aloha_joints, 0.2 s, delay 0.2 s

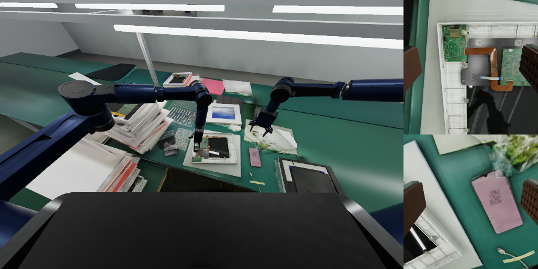R joints -5 36 -96 -85 -72 -93, 486 -354 153, 2 -2 -100, -54 -84 1, 73. L joints -6 92 -52 83 -84 22, 395 38 146, 2 14 -99, 100 -2 2, 74. Torso joints 46. Base. Camera 21 -1 721, 62 1 -78, 0 -100 -1
[-0.105, 1.612, -0.902, 1.442, -1.469, 0.389, 0.98, -0.090, 0.620, -1.669, -1.483, -1.259, -1.621, 0.97, 0.046, 0.000, 0.000, 0.000]

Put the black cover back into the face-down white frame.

[-0.170, 1.492, -0.941, 1.352, -1.479, 0.467, 0.99, -0.034, 0.351, -1.838, -1.419, -1.323, -1.430, 0.99, 0.046, 0.000, 0.000, 0.000]
